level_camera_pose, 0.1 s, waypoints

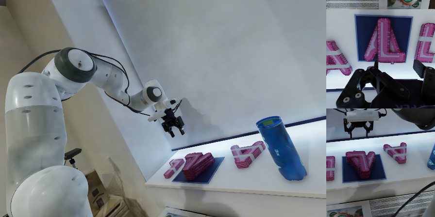R -4 198 872, 0 100 0, -73 0 69, 75. Camera 421, -1 2 100, 89 45 0
R499549468500600500427500569075

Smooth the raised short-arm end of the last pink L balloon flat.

R499549467500600500428500569087
